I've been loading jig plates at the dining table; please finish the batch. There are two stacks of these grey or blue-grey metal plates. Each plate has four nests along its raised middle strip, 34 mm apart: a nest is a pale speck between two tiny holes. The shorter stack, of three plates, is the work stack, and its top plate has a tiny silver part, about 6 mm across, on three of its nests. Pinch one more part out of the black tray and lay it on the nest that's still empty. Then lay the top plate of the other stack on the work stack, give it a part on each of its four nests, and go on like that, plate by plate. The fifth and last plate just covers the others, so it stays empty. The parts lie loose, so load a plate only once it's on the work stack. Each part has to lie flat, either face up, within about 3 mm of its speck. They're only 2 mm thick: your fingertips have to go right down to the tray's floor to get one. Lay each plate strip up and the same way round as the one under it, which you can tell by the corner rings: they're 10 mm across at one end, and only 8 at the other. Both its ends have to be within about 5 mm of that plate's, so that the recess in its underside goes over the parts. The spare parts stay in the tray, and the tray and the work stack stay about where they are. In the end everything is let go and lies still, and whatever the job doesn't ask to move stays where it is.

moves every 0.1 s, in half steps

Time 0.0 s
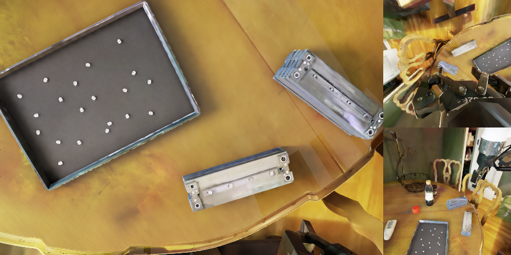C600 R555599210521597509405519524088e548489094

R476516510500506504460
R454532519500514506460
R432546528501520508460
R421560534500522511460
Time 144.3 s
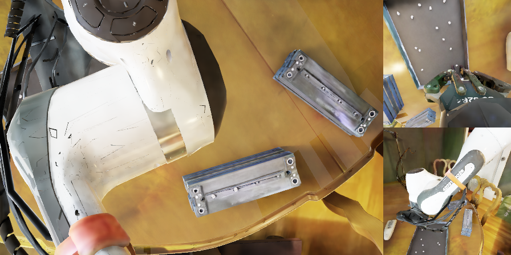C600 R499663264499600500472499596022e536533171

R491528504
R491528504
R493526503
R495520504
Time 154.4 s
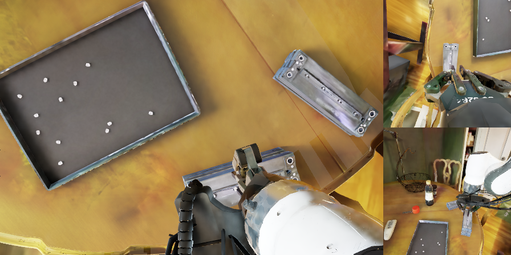C600 R537644214500600501470499596022e551496135

R355508514
R358522517496506500500
R365534523495506498500
R366542527495506498500
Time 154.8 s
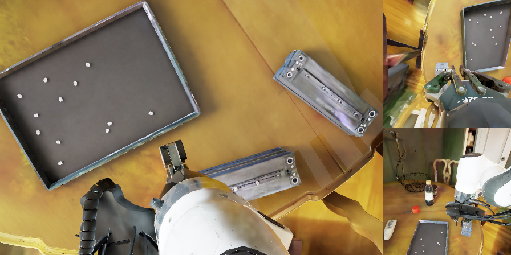C600 R515645216499600501470499596022e545498138

R367546529497504497500
R365550529497504497500
R365554529497506497500
R366558531497506497500
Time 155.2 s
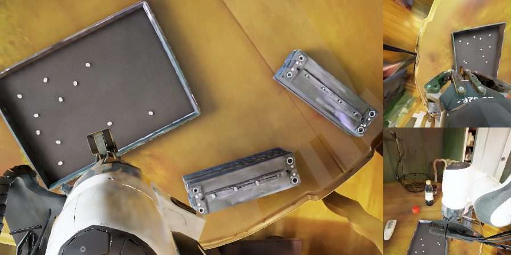C600 R494649219498600501470498595022e538504146

R372572531497506497500
R381586531496506495500
R419582529496506495500
R454576530496504495500
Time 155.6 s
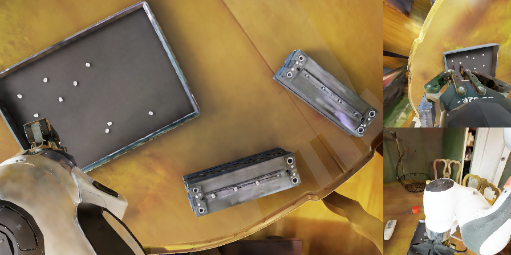C600 R476658222498600500470499596022e530513154

R485560528498504494500
R500544526500504494500
R504532520500506496500
R500526515500504496500
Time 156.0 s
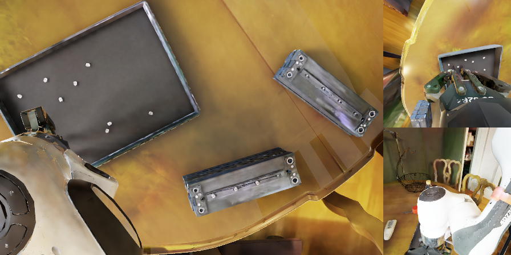C600 R475663225498600499471500596022e527518158

R499522509500504496500
R499522509500504496500
R500520506500504496500
R502518506500504496500
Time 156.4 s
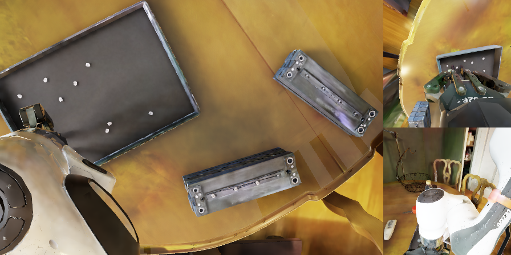C600 R474664225498600499470500596022e527519159

R504516505500504496500
R504516505500504496500
R503514503
R503510501
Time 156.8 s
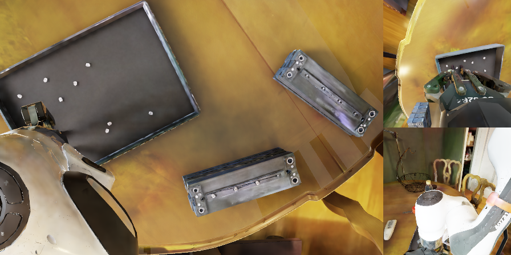C600 R475666226500600500472500596022e526520159

R500504500
hold
hold
hold
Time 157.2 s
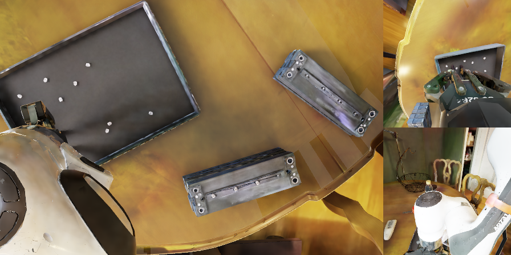C600 R474666226500600500472500596022e526521159

hold
R502500499498500501478
R502500499498500501478
R501500497498500501482
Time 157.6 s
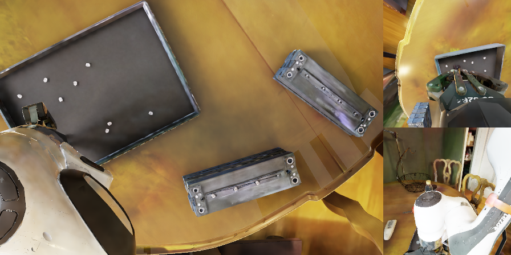C600 R475666226500600500472500596006e526521159

R501500497500500500492
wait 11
R501492497
R501484497
R501470497
R501456497
R544436491
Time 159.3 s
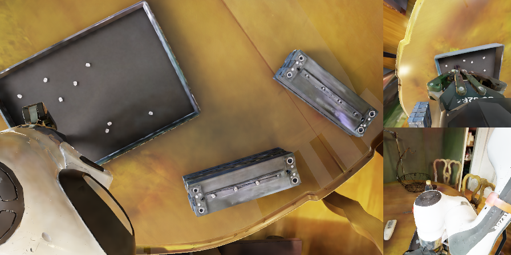C600 R475665227501600500472500596004e527519159

R586420484
R629420473
R657422466
R665430459
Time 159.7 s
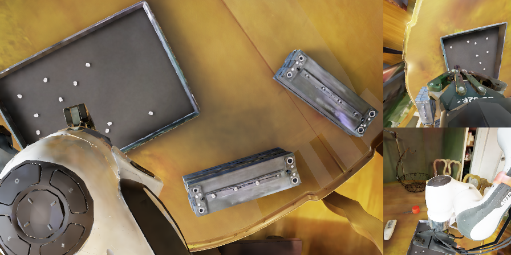C600 R492657226502600499474501596004e534512154

R661436456
R655442456500496506497
R651446458502496506497
R651450462502496506497
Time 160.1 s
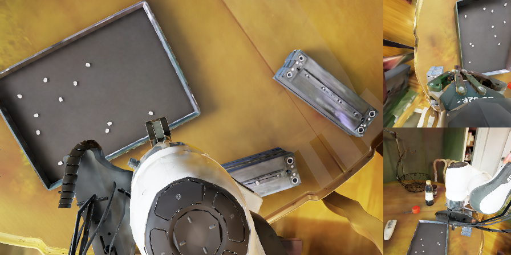C600 R516652221502600497474503596004e544504147

R652452464504496505497
R652456466504496505497
R653458468506498504497
R651468468506498504497
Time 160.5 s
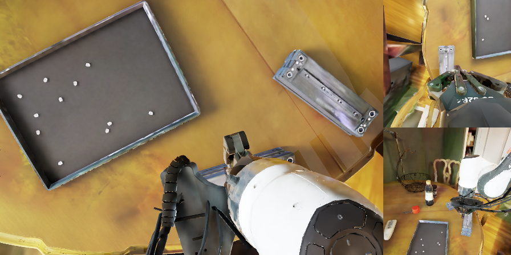C600 R540648217502600497474504596004e551499140

R650476471506496504497
R602492480506496504497
R555506491506496504497
R513512499505496502497
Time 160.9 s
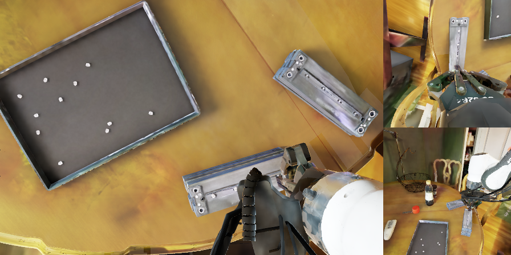C600 R557649213501600497474503597004e556497137

R493514505505496502497
R493514509505496502497
R494512511505496502497
R496508510
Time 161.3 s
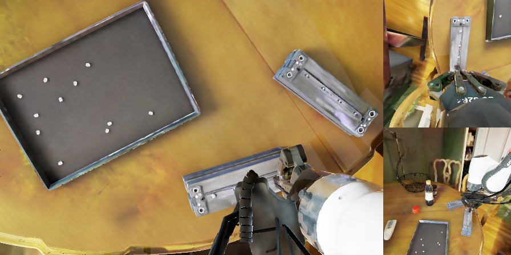C600 R556651213501600498474503596004e556498139

R496506510
R496502512
R496498512
R496496512
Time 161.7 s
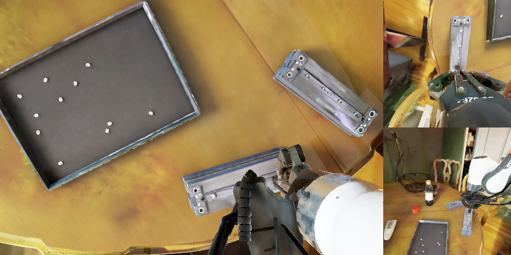C600 R556652213501600498474502596004e556498139

R496496512
R496496512
R497496510
R499498507
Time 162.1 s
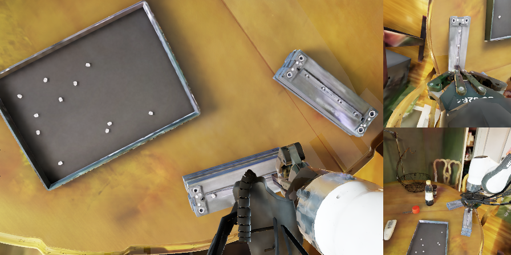C600 R556651214501600499472501596004e556498139

hold
hold
hold
hold
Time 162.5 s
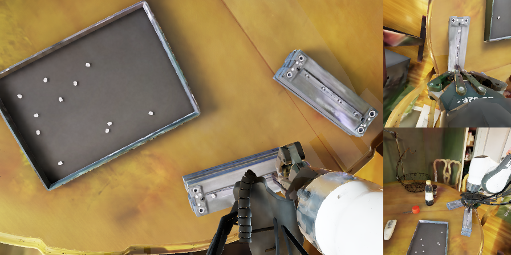C600 R556651214500600500472500596004e556498139

hold
R499500503
hold
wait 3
R501500502500500500518
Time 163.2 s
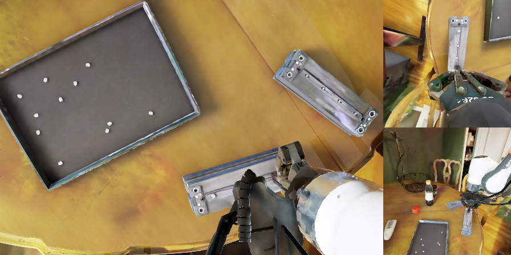C600 R556651214500600500472500596005e556498139

R501500502500500500518
R501500502498500501517
R500500500498500501506
hold
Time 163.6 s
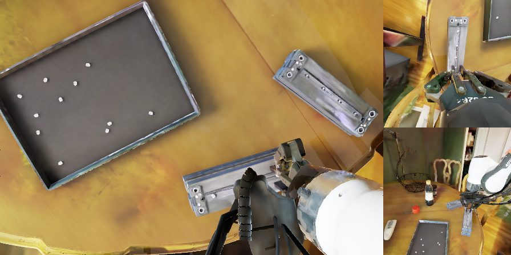C600 R556651215500600500472500596022e556498139

hold
hold
hold
hold
hold
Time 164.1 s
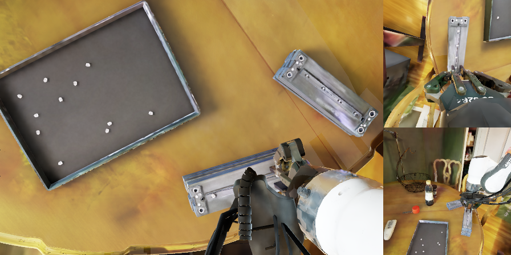C600 R556651214500600499472501596022e556499140

hold
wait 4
R500492500
R500484500
R502470499
